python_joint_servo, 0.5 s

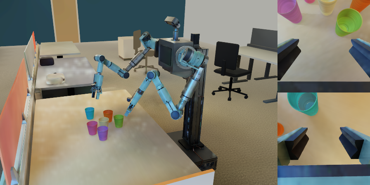R joints 143 -93 -80 -76 10 110 -9, 676 -183 141, 25 20 -95, 41 -91 -8, 53. L joints 63 97 -67 -124 -8 115 -17, 521 232 156, 43 -26 -86, -51 -86 0, 75. Torso joints 610. Base. Head 0 51. Camera 967 1744 884, -31 -89 -34, -94 33 0
right.servo_j([2.497, -1.616, -1.388, -1.329, 0.176, 1.916, -0.151])
right.gripper.move(0.053)
left.servo_j([1.099, 1.700, -1.162, -2.162, -0.131, 1.999, -0.303])
left.gripper.move(0.075)
torso.move(0.610)
base.move(0.000, 0.000, 0.000)
head.move(0.000, 0.890)

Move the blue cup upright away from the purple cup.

right.servo_j([2.691, -1.622, -1.381, -0.950, 0.158, 1.782, -0.180])
right.gripper.move(0.047)
base.move(0.000, 0.000, 0.003)
